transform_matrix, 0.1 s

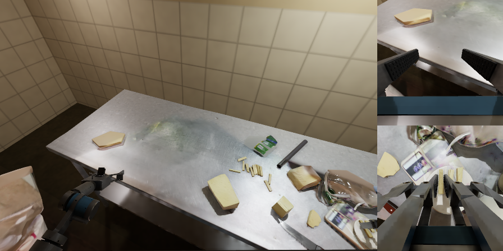R 308 -719 61, 26 -1 -97, -2 -100 0, 13. L 570 391 61, 73 0 -68, -1 -100 -2, 93. Base. Camera 51 1 863, 73 0 -68, 0 -100 -1
right matrix: 0.965 -0.024 0.261 0.308 -0.023 -1.000 -0.007 -0.719 0.261 0.000 -0.965 0.061; gripper: 0.013
left matrix: 0.678 -0.013 0.735 0.570 -0.021 -1.000 0.002 0.391 0.734 -0.017 -0.679 0.061; gripper: 0.093
base: 0.000 0.000 0.000

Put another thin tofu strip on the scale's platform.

right matrix: 0.965 -0.025 0.261 0.308 -0.024 -1.000 -0.007 -0.719 0.261 0.001 -0.965 0.061; gripper: 0.023
left matrix: 0.678 -0.012 0.735 0.570 -0.021 -1.000 0.003 0.391 0.735 -0.017 -0.678 0.061
base: 0.000 0.000 0.001
